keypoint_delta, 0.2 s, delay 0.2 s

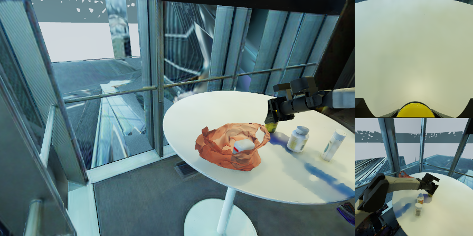R 438 392 678, -26 60 75, 94 0 33, 46. Camera 440, 1 49 87, 100 -2 0

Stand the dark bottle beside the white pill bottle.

R499460500513499505488499496
